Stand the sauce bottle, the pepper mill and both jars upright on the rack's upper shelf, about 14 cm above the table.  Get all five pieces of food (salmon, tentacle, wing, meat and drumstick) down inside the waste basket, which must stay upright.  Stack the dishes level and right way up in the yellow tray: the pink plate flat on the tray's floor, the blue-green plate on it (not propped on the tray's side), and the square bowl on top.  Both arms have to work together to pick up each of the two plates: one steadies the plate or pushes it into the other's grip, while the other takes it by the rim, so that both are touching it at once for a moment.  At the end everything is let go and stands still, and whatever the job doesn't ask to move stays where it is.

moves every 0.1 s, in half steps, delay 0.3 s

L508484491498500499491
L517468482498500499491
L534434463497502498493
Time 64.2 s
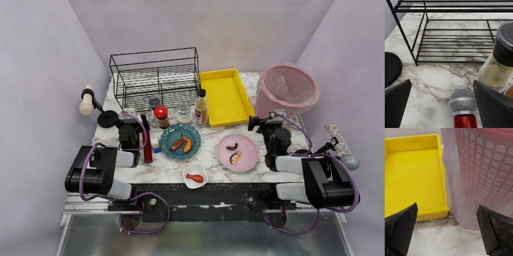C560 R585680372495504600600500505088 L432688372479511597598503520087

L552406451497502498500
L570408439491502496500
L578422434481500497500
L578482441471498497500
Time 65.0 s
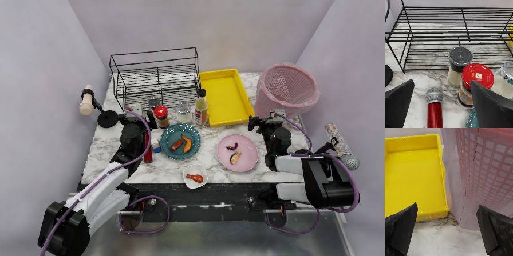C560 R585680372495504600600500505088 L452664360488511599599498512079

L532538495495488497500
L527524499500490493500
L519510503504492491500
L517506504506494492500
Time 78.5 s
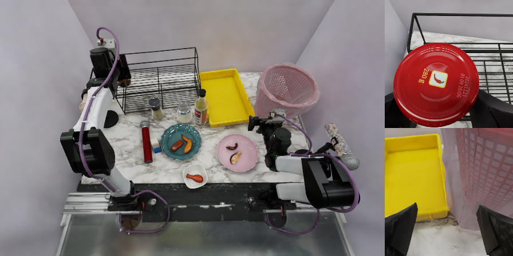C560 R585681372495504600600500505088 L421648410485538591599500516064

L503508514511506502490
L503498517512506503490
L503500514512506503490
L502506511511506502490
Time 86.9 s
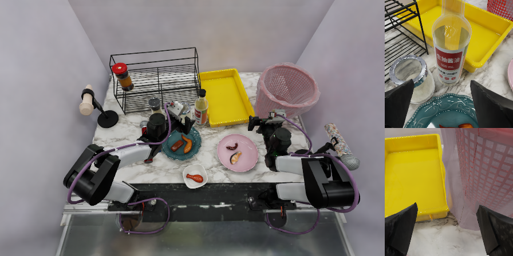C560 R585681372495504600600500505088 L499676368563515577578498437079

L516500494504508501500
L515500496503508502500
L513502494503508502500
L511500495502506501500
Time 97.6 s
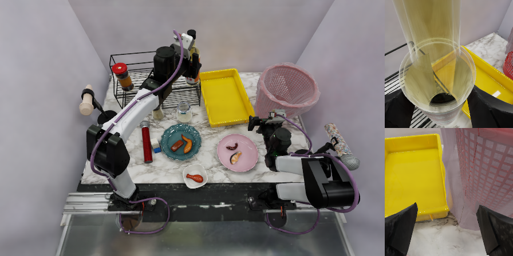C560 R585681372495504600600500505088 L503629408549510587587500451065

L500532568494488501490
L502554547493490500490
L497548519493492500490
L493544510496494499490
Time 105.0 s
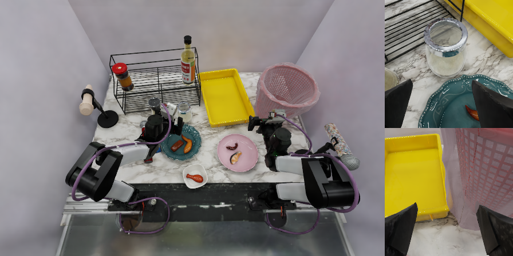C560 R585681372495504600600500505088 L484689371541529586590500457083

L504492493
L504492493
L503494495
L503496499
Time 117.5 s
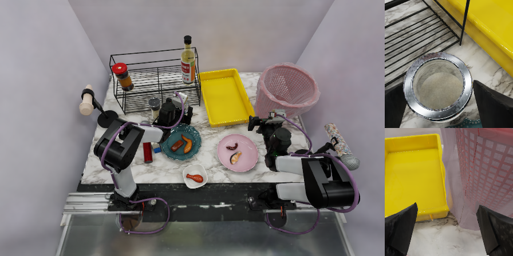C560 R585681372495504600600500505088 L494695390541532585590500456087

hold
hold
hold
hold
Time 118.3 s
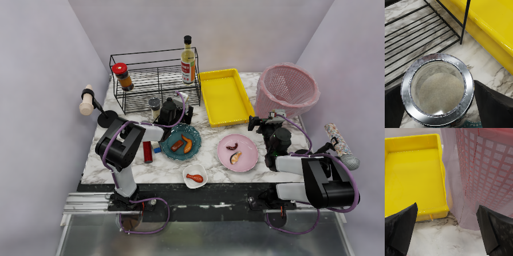C560 R585681372495504600600500505088 L494696390541534585590500456080

L500498500500500500460
L502478504504502498490
L504460508508502496490
L507418512512500493490
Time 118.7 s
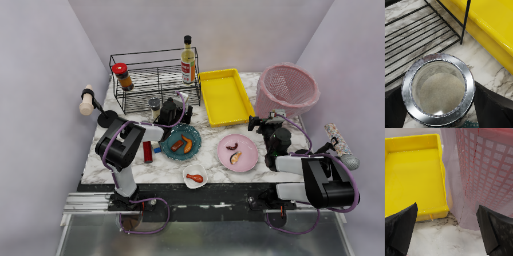C560 R585681372495504600600500505088 L494696390541534585590500456080

L509376516517500492490
L508332513517500492490
L508338513521500490490
L507358514522500488490
L504358508519500489490
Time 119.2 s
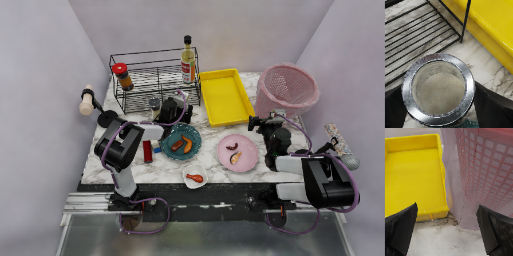C560 R585681372495504600600500505088 L494693390540538583590501456080

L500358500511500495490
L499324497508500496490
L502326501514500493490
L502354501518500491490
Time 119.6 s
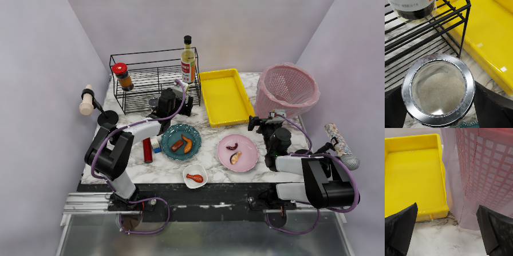C560 R585681372495504600600500505088 L495680391540537584590501456080

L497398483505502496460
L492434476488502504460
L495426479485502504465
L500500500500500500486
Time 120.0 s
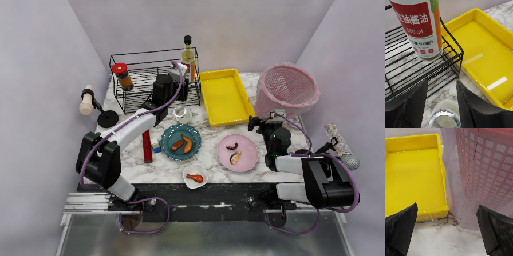C560 R585681372495504600600500505088 L495654394541525588590501457035

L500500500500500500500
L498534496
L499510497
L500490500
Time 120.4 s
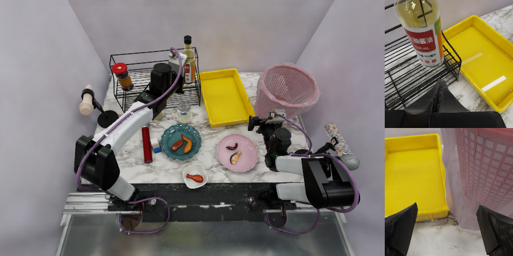C560 R585681372495504600600500505088 L495648394541527587590502457000

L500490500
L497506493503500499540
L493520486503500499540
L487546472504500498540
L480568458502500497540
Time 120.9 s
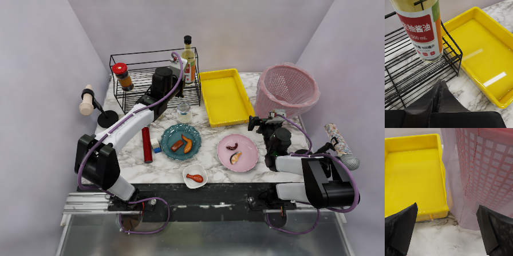C560 R585681372495504600600500505088 L495650394540530586590502457005

L482552459506500494540
L482536462512500493535
L485526466517500490512
L484528463517500490506
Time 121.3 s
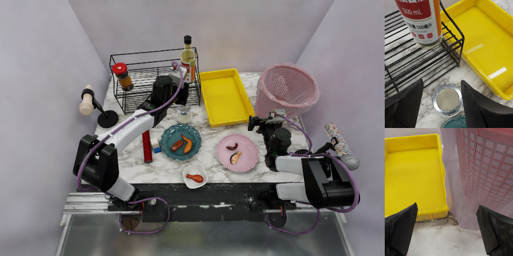C560 R585681372495504600600500505088 L492664388540536585590502457076

L483540460514500490500
L485542461514500490500
L486536464514500490500
L486534464514502490500
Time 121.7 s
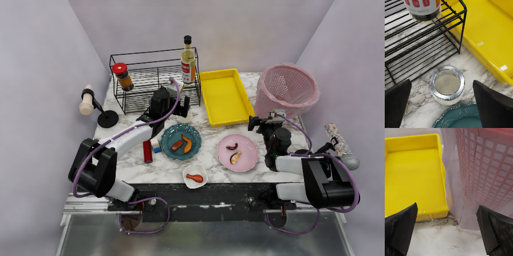C560 R585681372495504600600500505088 L489673383540534585590502457087

L488522471515502488500
L491514474515502488500
L496510478514502490500
L499500483511502491500
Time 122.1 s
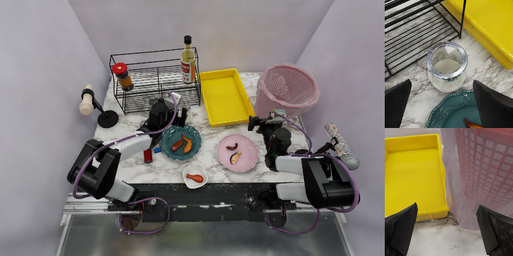C560 R585681372495504600600500505088 L486684377540533585590502457087

L501504484510502492500
L498508484507502493500
L497514483504502493500
L495520482503502495500
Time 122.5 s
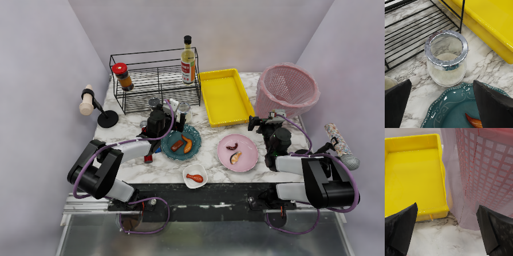C560 R585681372495504600600500505088 L485686375541529587590502457087

L497520483
L498524482
L499522483
L500518486
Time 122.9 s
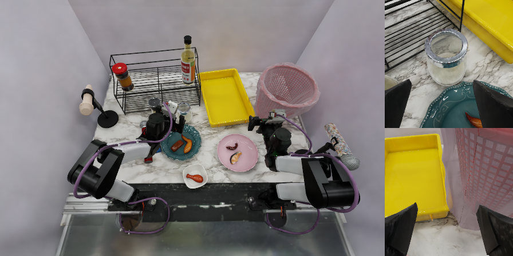C560 R585681372495504600600500505088 L485687373541527587590502457087

L502512487
L501508488
L501510488
L501510488
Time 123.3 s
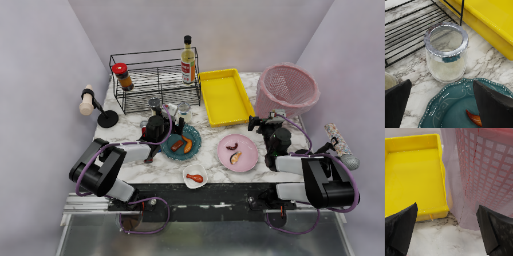C560 R585681372495504600600500505088 L485689373541526587590502457087

L501512488
L502510489
L502506494
L502500497
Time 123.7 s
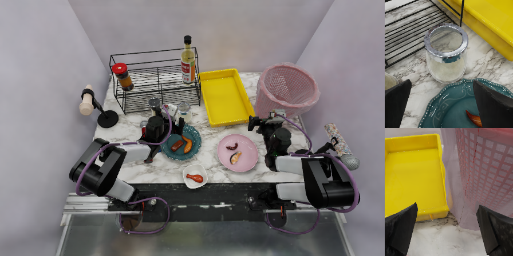C560 R585681372495504600600500505088 L484689372541526587590502457087

hold
hold
hold
hold
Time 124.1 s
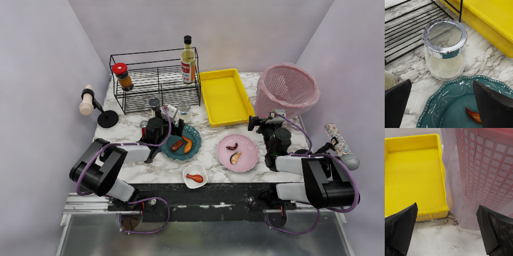C560 R585681372495504600600500505088 L484690371542526587590501456087

hold
L506512509494500501500
L512524518492500502500
L524538540488498504500
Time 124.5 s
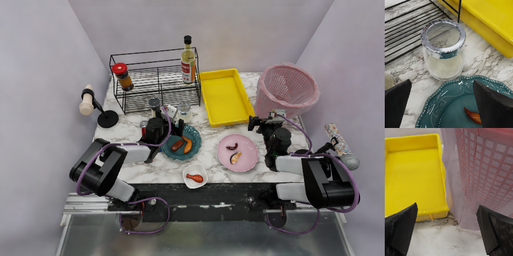C560 R585681372495504600600500505088 L485690371543526587590500456087

L532538560488498504500
L529520558493498503500
L526510554
L520506545
L522504546497498501500
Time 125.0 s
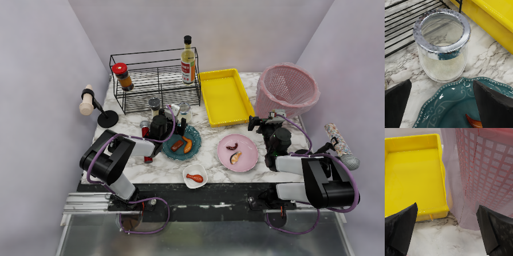C560 R585681372495504600600500505088 L488698377542532585590499456087

L518504541
L515502534
L513500528
L511500527
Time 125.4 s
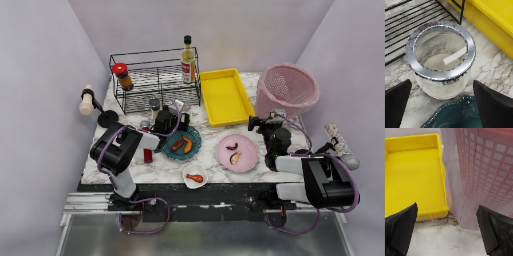C560 R585681372495504600600500505088 L491699383542533585590499456087

L511500527
L511500527
L511500527
L508500520
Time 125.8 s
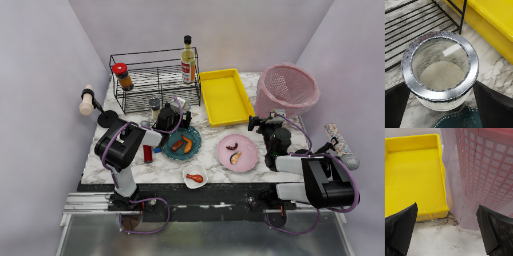C560 R585681372495504600600500505088 L493700386542533585590498456087

L506498516
L504498512
L502498511
L503498509
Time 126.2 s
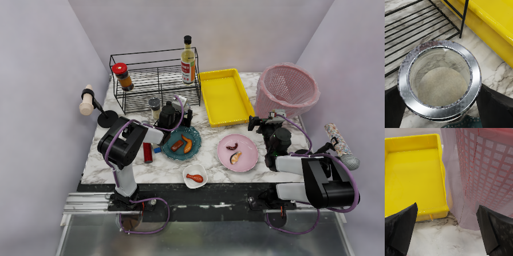C560 R585681372495504600600500505088 L494700388542533585590498456087

L503496509
L502496508
L501498506
hold
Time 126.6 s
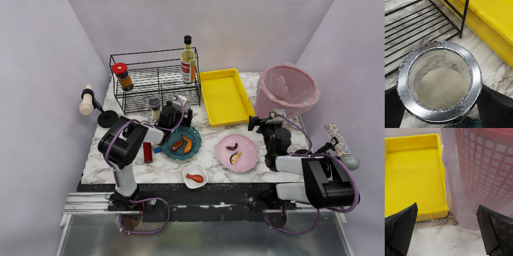C560 R585681372495504600600500505088 L494700389542533585590498456087

L497504501
hold
hold
hold
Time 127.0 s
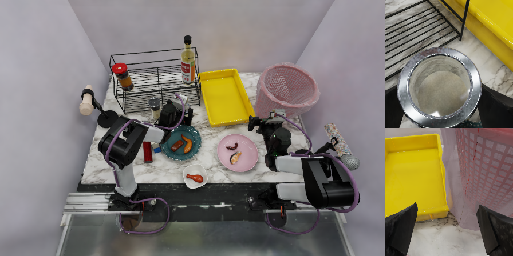C560 R585681372495504600600500505088 L494700390542534584590498456087

hold
L500498500502500501460
L500498500502500501460
L500498500502500501460
L502498501500502500460
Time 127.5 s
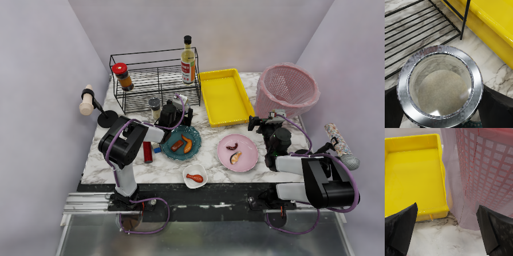C560 R585681372495504600600500505088 L494700390541534584590499457083

L502498501500500500460
hold
hold
hold
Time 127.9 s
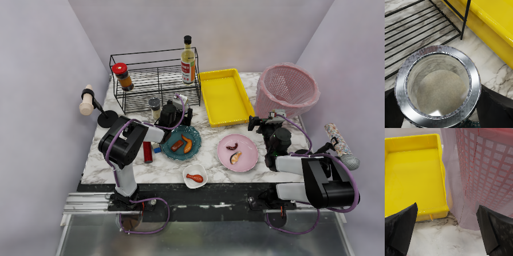C560 R585681372495504600600500505088 L494700390541534584590499457083

hold
L503484502503500499490
L504470505507500497490
L504456508508500496490
L506440509511502495490
L507420512514502493490
L507398512517502492490
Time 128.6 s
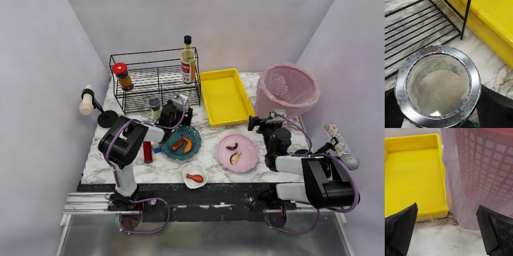C560 R585681372495504600600500505088 L494700390541535584590499457083

L506368513518500491490
L508336517521500490490
L509346518524500490490
L507338514522500488490
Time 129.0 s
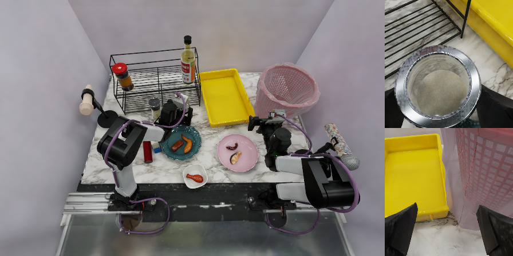C560 R585681372495504600600500505088 L494699389540538583590499457083

L503344507517502492490
L500340500511502495490
L499320497511502495490
L499346497513500494490
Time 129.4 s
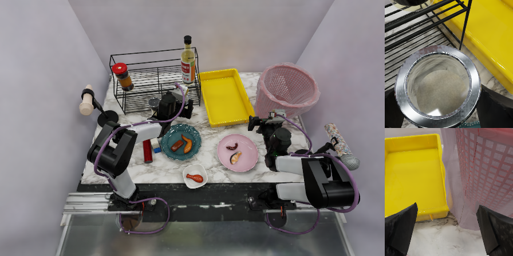C560 R585681372495504600600500505088 L495683391541534585590499457083

L496348492511500495490
L493356488507500497490
L493362486
L493350486507502497490
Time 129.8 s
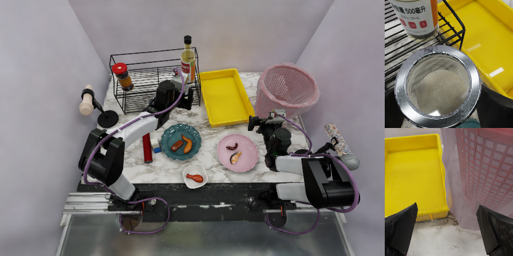C560 R585681372495504600600500505088 L495664392541533585590499457083

L493374486511502495490
L493406486511502495490
L493436488511502495490
L495452489511502495490
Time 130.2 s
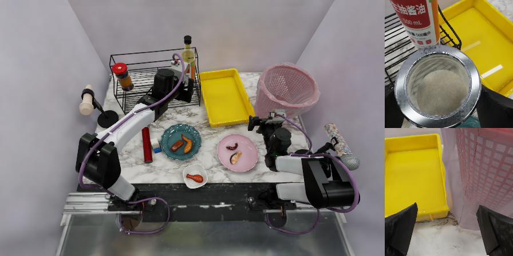C560 R585681372495504600600500505088 L495652392540537584590499457083

L496444495514502493490
L498436499518502491490
L498436499518502491490
L500442500517502492490
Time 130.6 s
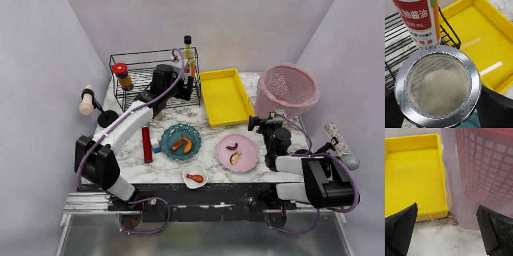C560 R585681372495504600600500505088 L494652390539541582590499457083

L502456504514502493490
L506476506509502497490
L504496508
L504506505
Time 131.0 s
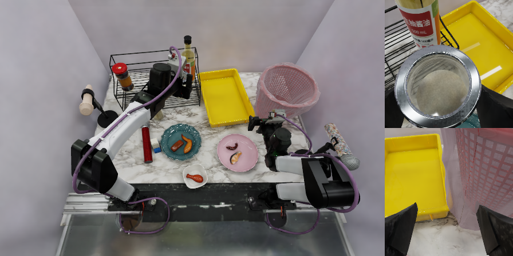C560 R585681372495504600600500505088 L494644389541534585590499457083

L502508504
L502510504
L501510503
L501510503
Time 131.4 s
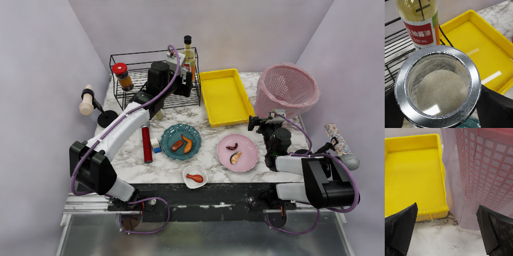C560 R585681372495504600600500505088 L494642390542531585590499456083

L501510503
L502510504
L501510503
L501510503
L500508500
L500504500
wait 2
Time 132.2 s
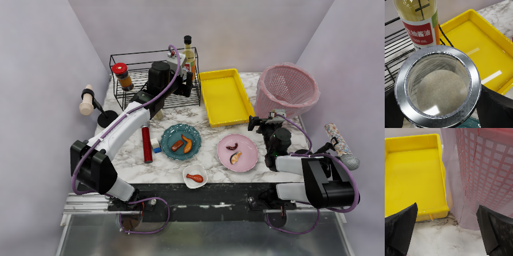C560 R585681372495504600600500505088 L494643390542532585590499456083

L483504515497494501490
L467506531497490501490
L449506550497486501490
L433508561497482501490
L429508563497480501490
L432508562496482502490
L436506563496482502490
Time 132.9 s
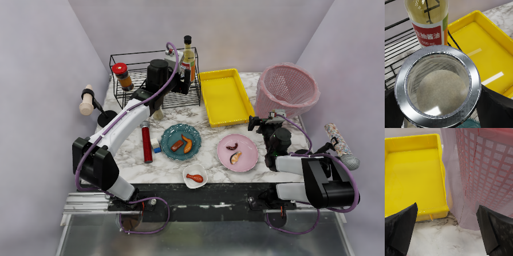C560 R585681372495504600600500505088 L489644396537532587592499462083

L435506565496482502490
L452508543496488502490
L468516548496490502490
L485520558493494503490
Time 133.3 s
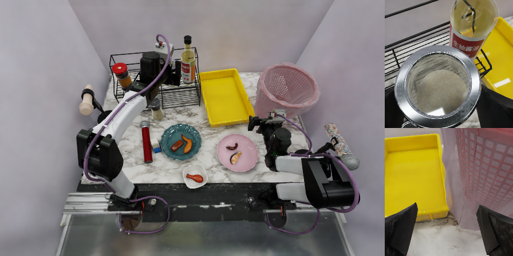C560 R585681372495504600600500505088 L479644408528532591596499471083

L495514554496496502490
L498538542494496501490
L499560523493498503490
L497548512
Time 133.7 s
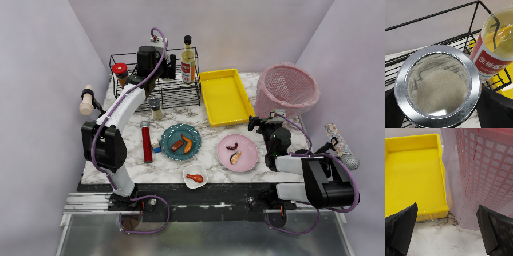C560 R585681372495504600600500505088 L475645418524531592597499475083

L494556508
L493562500
L492564497
L492550497
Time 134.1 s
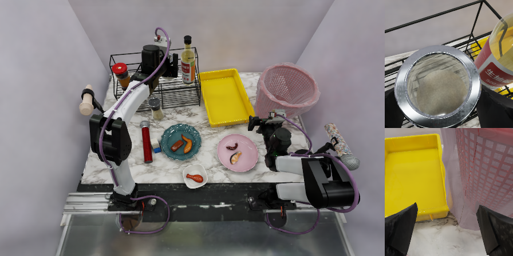C560 R585681372495504600600500505088 L476650421524533591597499475083

L493538500
L493532500
L493534500
L492540497
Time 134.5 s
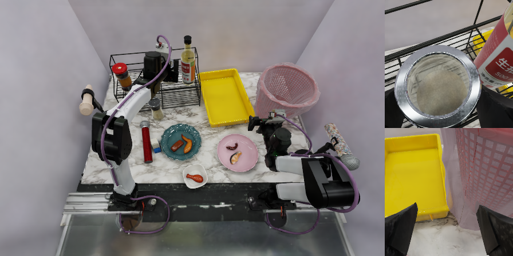C560 R585681372495504600600500505088 L476657421524535591597499475083

L492540497
L492540497
L493540496
L493536496
